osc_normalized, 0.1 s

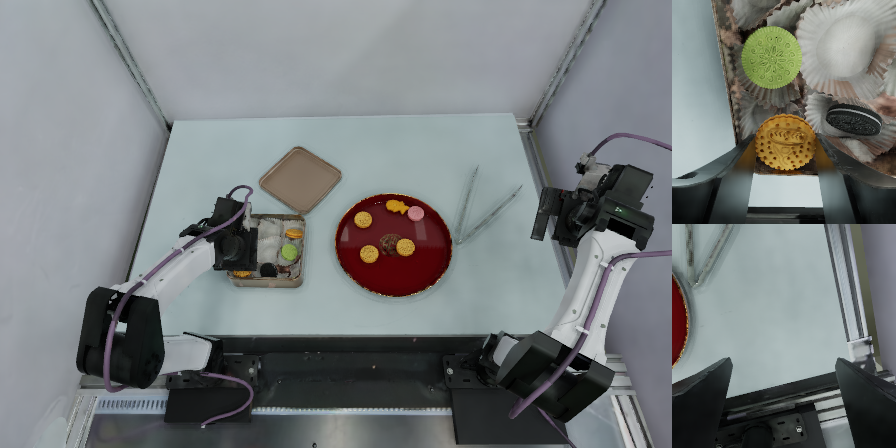R 225 -424 229, 55 -15 -82, -26 -97 0, 85. L 243 262 62, 39 2 -92, -2 -100 -3, 46. Camera -175 0 967, 51 3 -86, 1 -100 -3

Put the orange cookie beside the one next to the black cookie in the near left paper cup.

[0.000, 0.000, 0.000, 0.000, 0.000, 0.000, -1.00, 0.004, -0.002, -0.001, 0.000, 0.000, 0.000, 0.16]
